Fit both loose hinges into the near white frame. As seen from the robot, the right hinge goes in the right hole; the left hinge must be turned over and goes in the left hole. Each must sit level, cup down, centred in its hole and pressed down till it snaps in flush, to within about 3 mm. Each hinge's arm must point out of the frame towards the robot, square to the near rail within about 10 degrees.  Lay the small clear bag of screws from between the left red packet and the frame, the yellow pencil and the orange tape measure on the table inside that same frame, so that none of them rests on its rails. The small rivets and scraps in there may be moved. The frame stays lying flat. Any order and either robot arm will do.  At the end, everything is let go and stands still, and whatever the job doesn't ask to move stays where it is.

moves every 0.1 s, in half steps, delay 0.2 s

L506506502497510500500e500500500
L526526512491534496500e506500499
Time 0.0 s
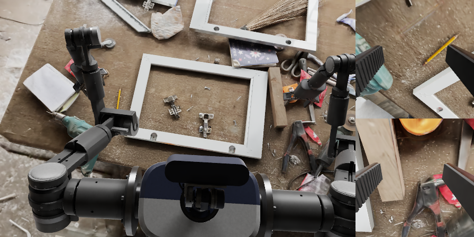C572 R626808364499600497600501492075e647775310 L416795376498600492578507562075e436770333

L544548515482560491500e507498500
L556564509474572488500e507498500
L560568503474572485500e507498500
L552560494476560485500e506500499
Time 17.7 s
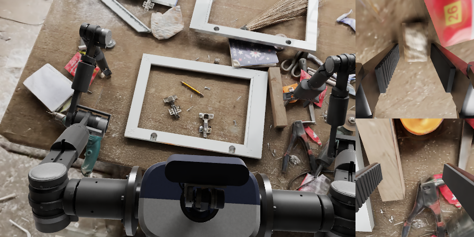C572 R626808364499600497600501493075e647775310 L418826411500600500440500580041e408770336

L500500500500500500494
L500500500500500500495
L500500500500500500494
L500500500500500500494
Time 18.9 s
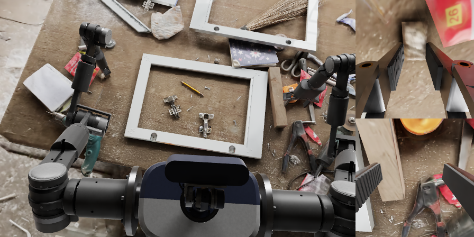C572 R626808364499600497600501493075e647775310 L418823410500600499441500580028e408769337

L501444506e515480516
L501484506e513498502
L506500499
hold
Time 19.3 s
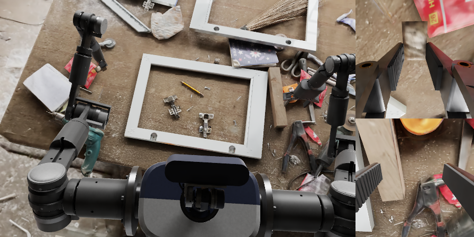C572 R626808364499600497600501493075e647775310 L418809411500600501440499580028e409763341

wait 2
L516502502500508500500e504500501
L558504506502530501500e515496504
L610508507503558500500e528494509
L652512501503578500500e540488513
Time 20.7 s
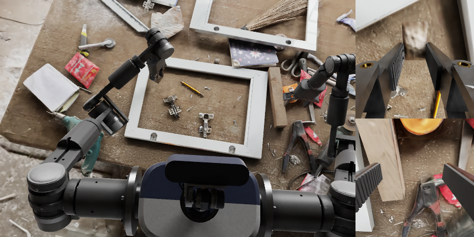C572 R626808364499600497600501493075e647775310 L482817399500600500555500584028e428759345

hold
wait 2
L500512500
L502524501
L500528500
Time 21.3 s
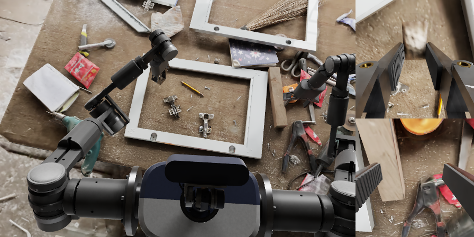C572 R626808364499600497600501493075e647775310 L484818399500600500557500582028e429758345

L500528497
L498528499e482500504
L498522499500502500500e481494506
L492510501502502501523
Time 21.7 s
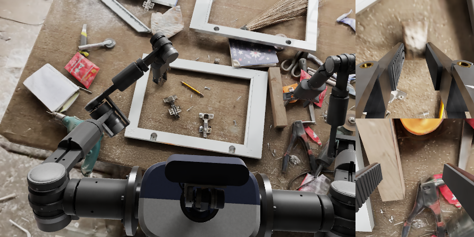C572 R626808364499600497600501493075e647775310 L485823399501600500557500582028e429760344

L497502500502500501523
L500500500500500500516
hold
hold
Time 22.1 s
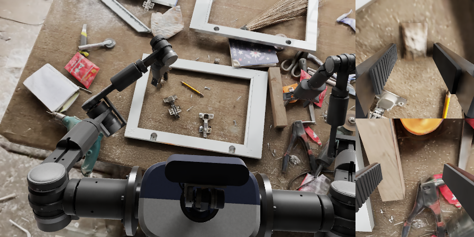C572 R626808364499600497600501493075e647775310 L484825399500600500558500582048e427759345

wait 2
L500476500
L500450500
L500430503502500501526
L500420503502500501526
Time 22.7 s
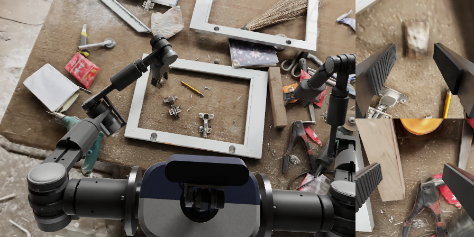C572 R626808364499600497600501493075e647775310 L484822398500600500558500582049e427758346

L504450505501500498517e494468518
L504484505e490484510
L495498504
hold
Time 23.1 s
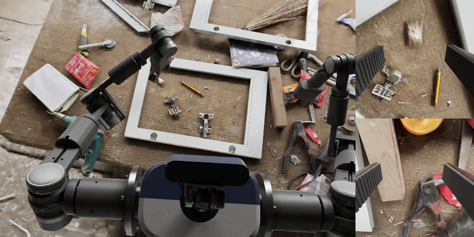C572 R626808364499600497600501493075e647775310 L485810399500600500558500581073e427752349

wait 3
L505502494498504499500e500498500
L515508474491518496500e499496502
L523514452483534492500e496494505
L530514437478544489500e494492505
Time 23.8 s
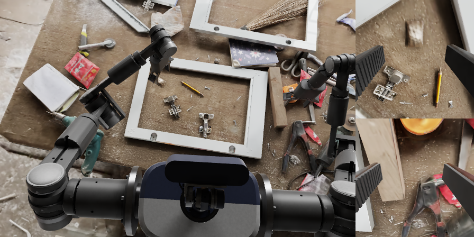C572 R626808364499600497600501493075e647775310 L485811397501600498561501579073e426752349

L530512427476550485500e492492504
L529508424476548482500e491492506
L524504431480542483500e492492504
L518500446484532485500e492494504
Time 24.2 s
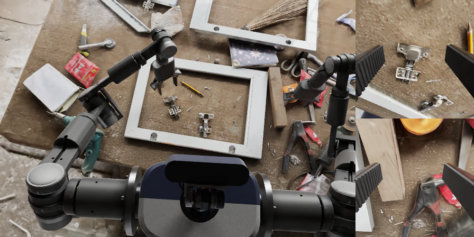C572 R626808364499600497600501493075e647775310 L492814382508598480585504552073e425751350

L510500467490518490500e496496502
L502500491497506498500e497498500
hold
hold
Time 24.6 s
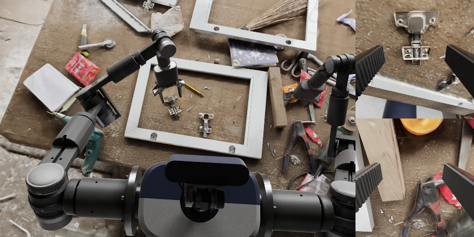C572 R626808364499600497600501493075e647775310 L495814372511594468594500534073e424750351

hold
hold
R508496519503492500500e514486505
R526488549506478499500e539462514
R532484551507478498500e545456516
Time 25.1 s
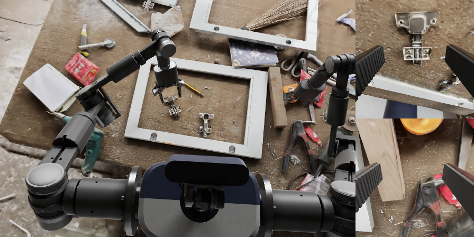C572 R626808364499600497600501494075e648775310 L495814373511594468594501534073e424749351

R522490524504492498500e524476508
R509496504
R500500500
hold
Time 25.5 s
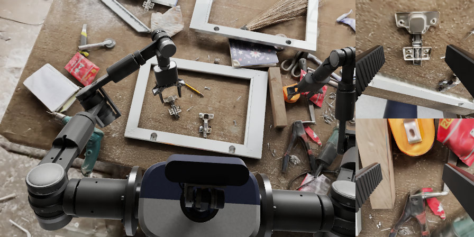C572 R630806372500600501600500505075e653769312 L495814373511594468594501534073e424749351

hold
R501512498498498499494
R503524500498496499494
R502528497500496500488
R502528494500498500488
R504530495498498499489
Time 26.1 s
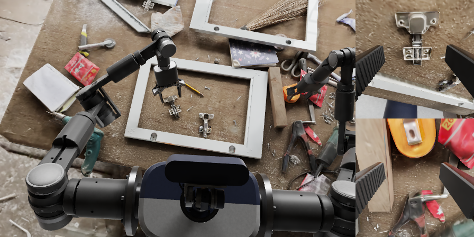C572 R630809372500600500600500507067e653770311 L495814373511594468594501534073e424749351

R502528497
R500516497
R500518497e512500491
R500526500e514502488
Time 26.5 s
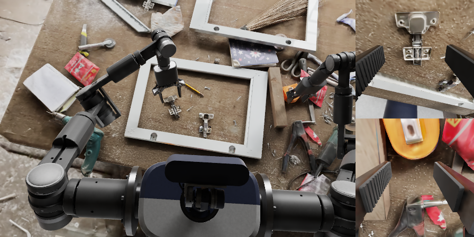C572 R630814372500600500600500508055e654772308 L495814373511594468594501534073e424749351

R504528498
R501528498
R500530497
R500520497
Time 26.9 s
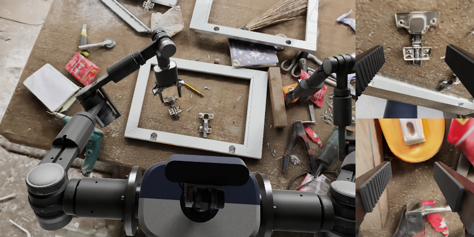C572 R631819372500600500600500508055e655773306 L495814373511594468594501534073e424749351

R498512509499498502516
R499510522500498500516
R498506516500500500512
R495502516
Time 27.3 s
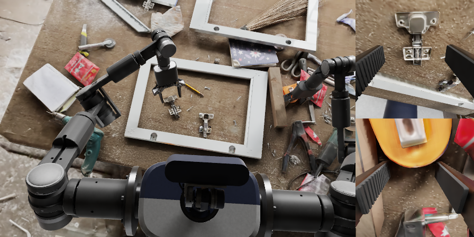C572 R631824373500600500600500509063e655774305 L495814373511594468594501534073e424749351

R496500525
R496498522
R497498510500500500494
R499500502500500500494
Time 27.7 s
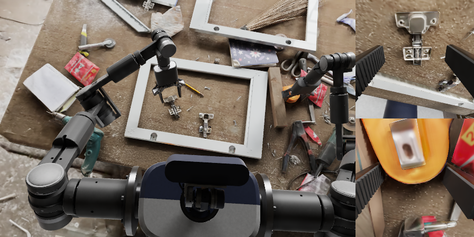C572 R631825377500600499600500509069e653773308 L495814373511594468594501534073e424749351

R499500502500500500488
R499500502500500500488
R500500500500500500494
R500500500500500500494
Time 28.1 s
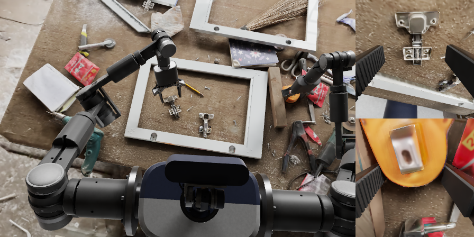C572 R630824378500600499600500508066e653772309 L495814373511594468594501534073e424749351

R498478499500500500494
R500456500500500500504
R499434504
R499418504
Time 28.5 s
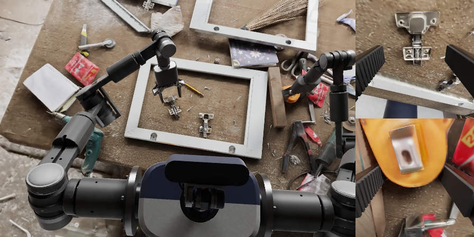C572 R630822377500600499600500508066e653771310 L495814373511594468594501534073e424749351

R501406506e512456534
R502402507e511450536
R504440508
R501482506
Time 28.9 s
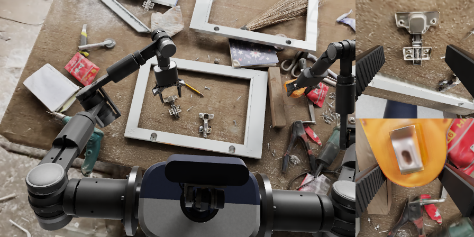C572 R630805377500600498600500509066e654764315 L495814373511594468594501534073e424749351

hold
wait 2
R481506506e489502504
R427522518498504503500e458506519
R357540528495506506500e418510536
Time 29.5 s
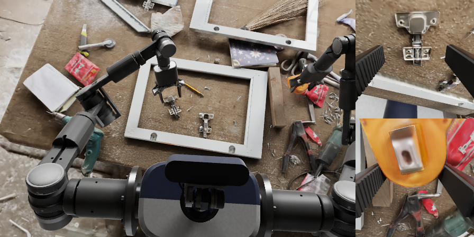C572 R630800378500600500600500508066e652761319 L495814373511594468594501534073e424749351

R303546530495504506500e386506545
R273544520498502503500e367498548
R268534509500502500500e362490541
R290524497502500497500e370482533
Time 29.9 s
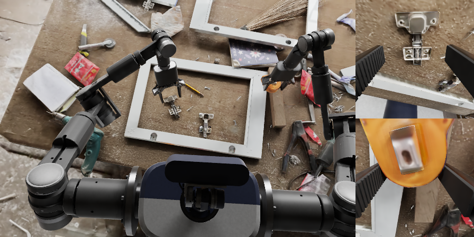C572 R598809383497600497600503502066e636762325 L495814373511594468594501534073e424749351

R333514490504498495500e393480522
R397504490e433484512
R458498496e474492505
R491498498
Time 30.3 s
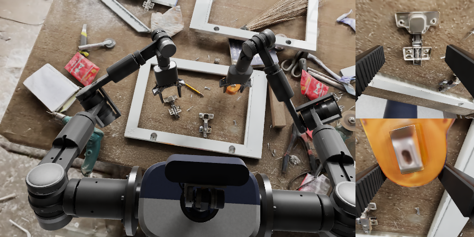C572 R560814383500600499600500501066e613760331 L495814373511594468594501534073e424749351

hold
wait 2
R500512500
R502524501
R501530498501500498500
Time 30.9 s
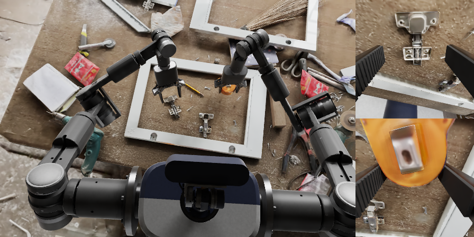C572 R557814383500600499600500501066e610759332 L495814373511594468594501534073e424749351

R501530498
R501528498
R501528498
R501530498
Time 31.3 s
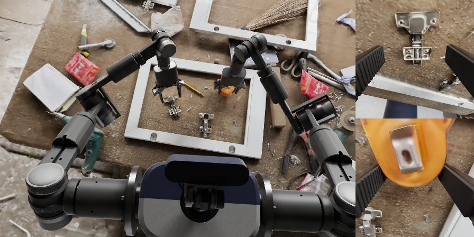C572 R557819383501600500600499501066e611761330 L495814373511594468594501534073e424749351

R501518498
R500504497500500500514
R500500500500500500509
R500502500500500500508
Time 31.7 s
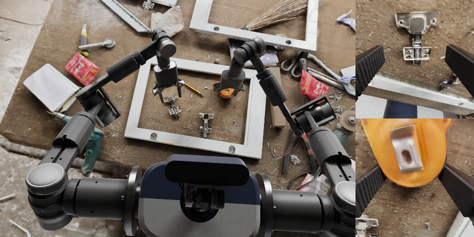C572 R557824383500600500600500501067e611763329 L495814373511594468594501534073e424749351

hold
hold
hold
hold
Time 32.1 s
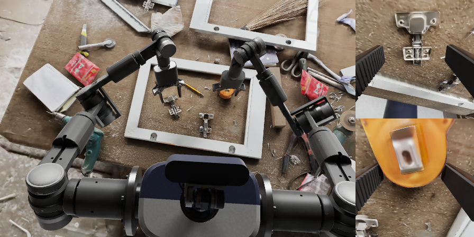C572 R557824383500600500600500501073e611763329 L495814373511594468594501534073e424749351

R500474500
R500450500
R499430504
R499420504
R499452504
R499486504
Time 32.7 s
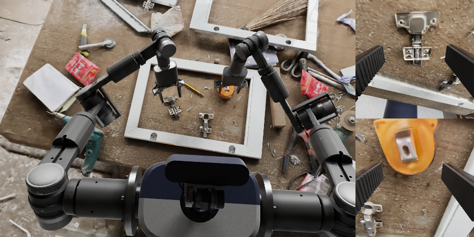C572 R558813383501600499600499501073e611759331 L495814373511594468594501534073e424749351

hold
hold
R494502495496502499500e492498501
R477508480486506502500e470494503
R456514462475508504500e448490503
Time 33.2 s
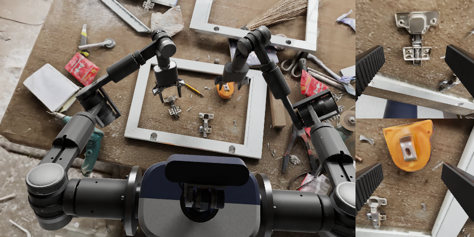C572 R557809383501600500600499500073e609756333 L495814373511594468594501534073e424749351

R437516440464508505500e429482504
R423512422456506505500e419476502
R420506410455504504500e416474499
R424498408459502502500e424476495
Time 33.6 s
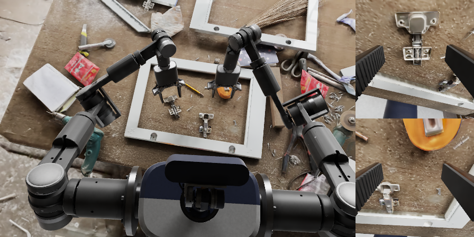C572 R548813373498597478600501494073e599754333 L495814373511594468594501534073e424749351

R438494419466500502500e438478493
R460492447479498502500e461486496
R483496480493498500500e484494498
R495498496
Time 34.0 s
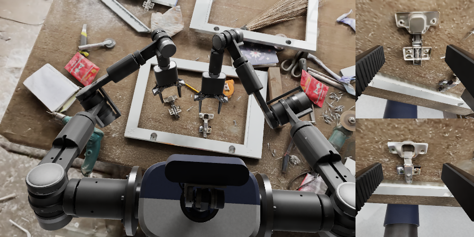C572 R535812356497588452600500493073e585750333 L495814373511594468594501534073e424749351

hold
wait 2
R500522490e508518493
R498562469500504500500e523548480
R498570459e525556476
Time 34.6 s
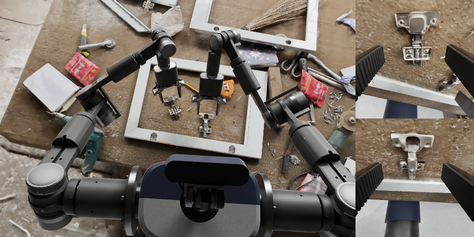C572 R533812354497587451600500493073e584750332 L495814373511594468594501534073e424749351

R504538475e514530485
R504510495
hold
hold
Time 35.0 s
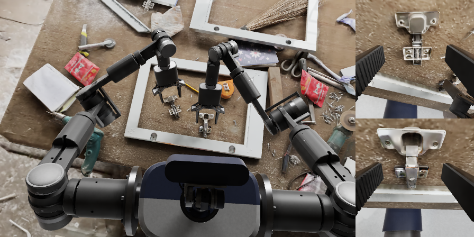C572 R533822348496587450600499492073e587757329 L495814373511594468594501534073e424749351

hold
R500502500500500500494
R500504500500500500494
R500504500500500500488
R501506498500500500488
R500506500500500500488
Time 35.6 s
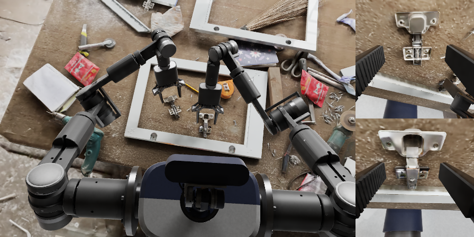C572 R533823349496587451600500492066e587757329 L495814373511594468594501534073e424749351

R500504500500500500488
R500504500500500500488
R500506500500500500490e510494507
R500506500e510492507
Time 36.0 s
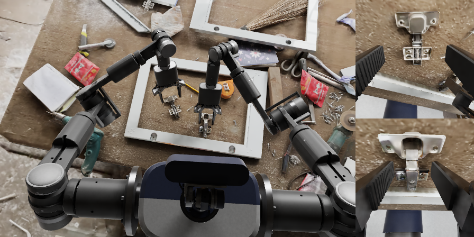C572 R533823349496587451600500492046e587757329 L495814373511594468594501534073e424749351

R506506502
R502504501
R500504500
R500500500
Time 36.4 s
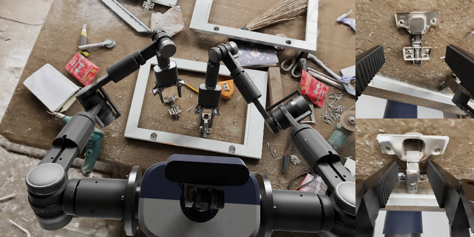C572 R533824348496587450600500492040e588757330 L495814373511594468594501534073e424749351

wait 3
R500494493
R500486487
R499490492500500500460
R500498497500500500460
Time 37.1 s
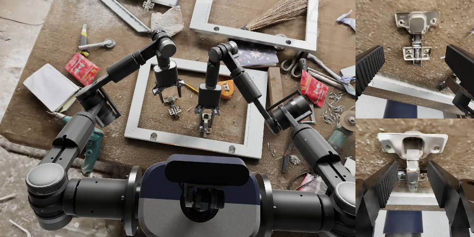C572 R533823348496587451600500491040e588757330 L495814373511594468594501534073e424749351

R500500500500500500475
R500500500500500500485
R500500500500500500485
R500500500500500500485
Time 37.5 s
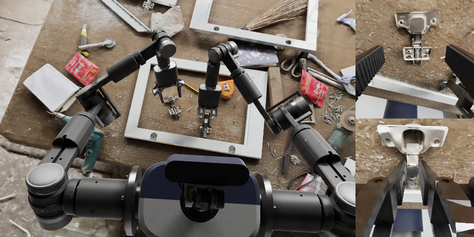C572 R533822347496587451600500491016e589757329 L495814373511594468594501534073e424749351

R500480500
R500462500
R499446502
R499438502
R500464503
R500490503e507490508
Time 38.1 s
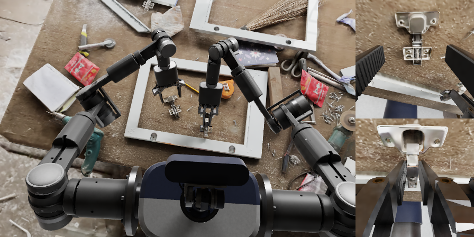C572 R533814346497587450600499492016e589756330 L495814373511594468594501534073e424749351

Re508492506
hold
hold
hold
